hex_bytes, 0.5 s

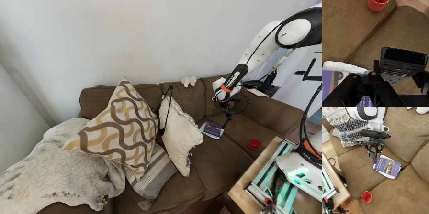R 606 527 656, 50 83 -27, -43 -4 -90, 46. Camera 796, 3 57 82, 100 -5 0

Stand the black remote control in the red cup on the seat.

A2970DA3166A8C1A6EEF9
